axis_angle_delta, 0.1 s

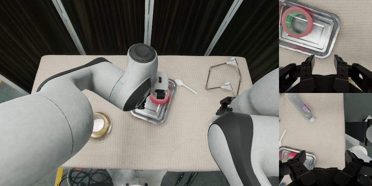R 326 -254 308, -1 0 -100, -100 3 1, 85. L 457 3 172, -1 0 -100, -100 0 1, 42. Camera 191 -6 873, 39 3 -92, 6 -100 0

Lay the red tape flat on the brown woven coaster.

left position: 2.6 -4.0 -3.0; rotation: 0.83 0.54 0.15 0.6
